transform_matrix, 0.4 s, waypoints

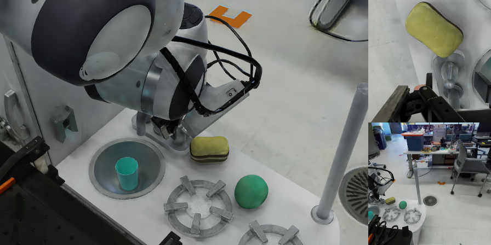R 657 124 81, 15 12 -98, -98 13 -13, 57. Camera 135 -335 878, 50 44 -75, 66 -75 0
matrix: -0.112 -0.982 0.149 0.657 -0.984 0.130 0.118 0.124 -0.135 -0.133 -0.982 0.081; gripper: 0.057

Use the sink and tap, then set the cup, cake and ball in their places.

matrix: -0.520 -0.851 0.074 0.599 -0.851 0.524 0.044 0.105 -0.077 -0.040 -0.996 0.112; gripper: 0.072
